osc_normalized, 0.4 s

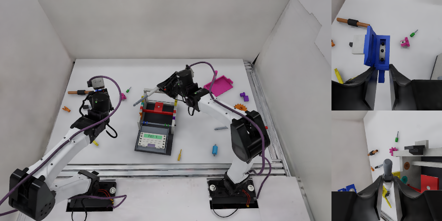R 425 -1 203, 73 51 -45, -14 -53 -83, 16. L 342 260 214, 90 26 -36, 27 -96 -2, 20. Camera -170 -14 946, 53 -1 -85, -1 -100 0

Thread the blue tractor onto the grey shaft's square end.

[-0.079, 0.236, 0.000, 0.356, -0.123, -0.032, 1.00, 0.001, -0.001, -0.004, 0.000, 0.000, 0.000, 1.00]
